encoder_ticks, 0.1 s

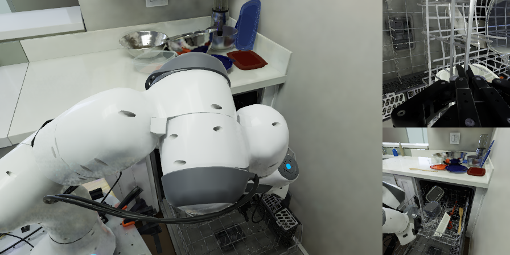R joints -56 54 38 -122 0 161 -15, 540 -60 -233, 14 48 -87, 21 84 50, 5. Camera 50 -420 547, 45 63 -64, 81 -59 -1
1407,2666,2476,665,2049,3884,1881,5

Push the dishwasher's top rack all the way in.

1430,2715,2512,680,2074,3901,1899,0
